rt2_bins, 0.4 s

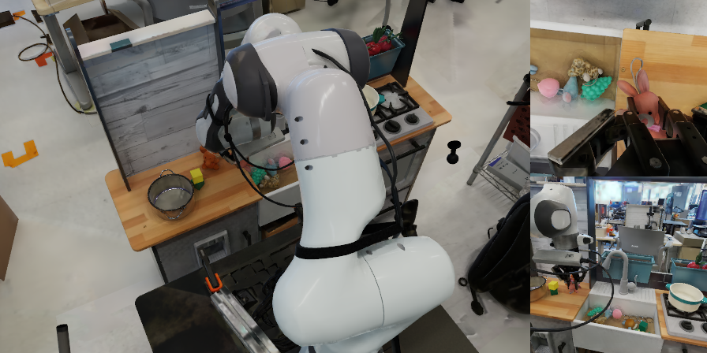R 615 -68 92, 4 -2 -100, -14 99 -3, 23. Camera -193 242 1140, 55 -26 -79, -43 -90 0

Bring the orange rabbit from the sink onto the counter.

0 133 135 90 128 127 127 254
